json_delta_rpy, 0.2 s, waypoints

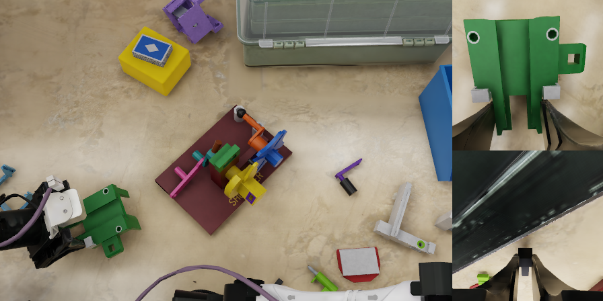R 54 -40 28, -1 -1 -100, 64 77 -2, 15. L 183 266 50, 28 -69 -66, -92 -38 0, 52. Camera 1 1 849, 38 1 -93, 0 -100 -1

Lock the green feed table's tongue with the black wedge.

{"right": {"position": {"x": 0.5, "y": 5.2, "z": 9.9}, "rotation": {"roll": 1.0, "pitch": -0.5, "yaw": 0.0}, "grip": 0.00}, "left": {"grip": 0.13}}
